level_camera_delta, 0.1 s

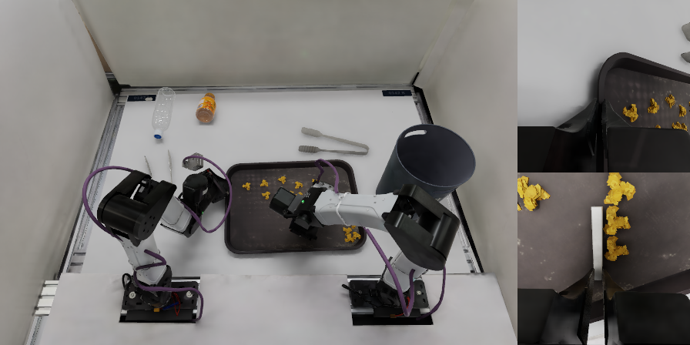R 111 924 358, 14 92 36, 90 3 -43, 8. L -123 924 523, 29 41 86, 79 -62 3, 7. Camera 945, -2 86 52, 100 2 0

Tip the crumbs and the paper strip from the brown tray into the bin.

R543499487498512496492 L500504499499501501493
